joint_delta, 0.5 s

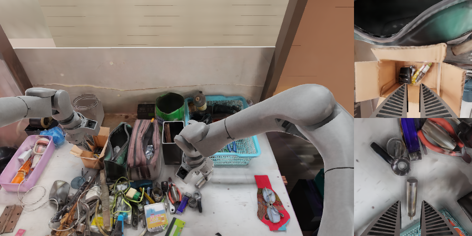R joints 24 -19 -133 -106 13 -33 54, 515 -119 58, 22 -21 -95, 67 74 -1, 39. L joints -27 42 148 -67 -36 -2 -47, 645 372 96, 22 -4 -97, -96 14 -23, 23. Camera -16 -8 883, 73 -1 -68, -1 -100 0

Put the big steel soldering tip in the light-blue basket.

R500500500500500500500502 L454511507475501509473501
